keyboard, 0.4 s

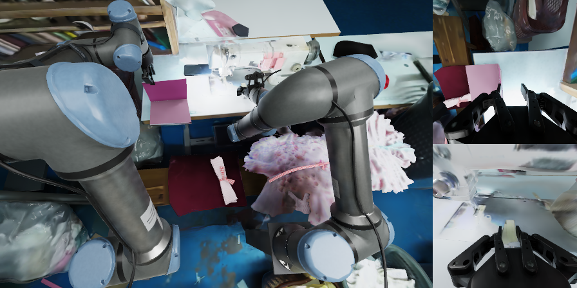R 168 796 676, -19 62 76, 97 0 24, 36. L -272 662 609, -1 99 11, -6 -11 99, 50. Camera 810, 2 92 40, 100 -2 0

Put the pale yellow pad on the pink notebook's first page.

R> d3 r17 s11 x10
